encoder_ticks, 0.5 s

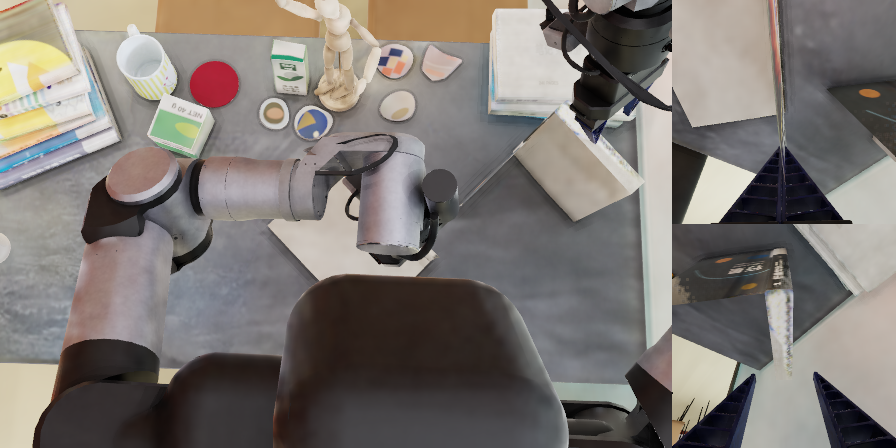R joints -108 -61 100 -68 -109 98 -104, 400 -334 270, -22 -20 -95, 67 -75 1, 59. L joints -70 19 -60 -104 65 91 -46, 251 -98 144, 0 -20 -98, 70 -70 14, 3. Camera 116 18 1059, 17 1 -99, 4 -100 0
823,1356,3185,1272,812,3162,864,59,1255,2269,1368,861,2783,3081,1521,3

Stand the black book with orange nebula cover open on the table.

823,1356,3185,1272,812,3162,864,60,1268,2291,1373,817,2776,3076,1509,0
